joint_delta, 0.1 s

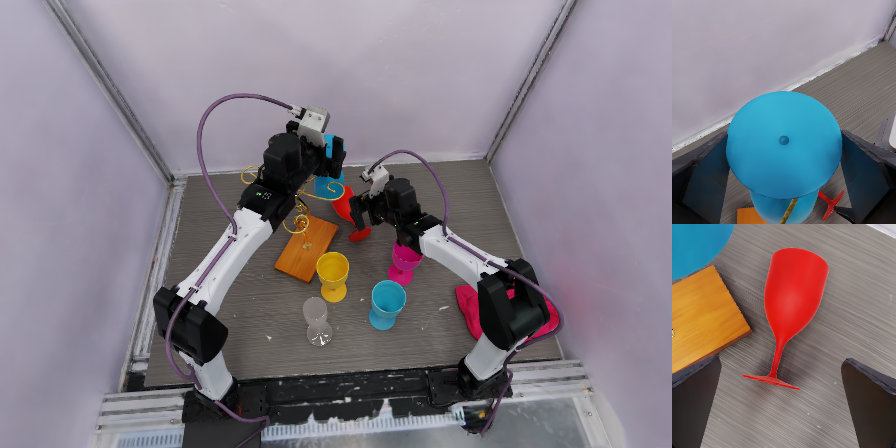R joints 24 99 69 2 -5 -4, 454 -84 178, 77 45 -45, 51 -86 1, 87. L joints -31 104 105 -9 0 0, 487 13 383, 85 -51 -14, -52 -86 0, 75. Camera -96 26 979, 53 -3 -85, -7 -100 -1

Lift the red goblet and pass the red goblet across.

R499511511486501517501 L497493486507502500480
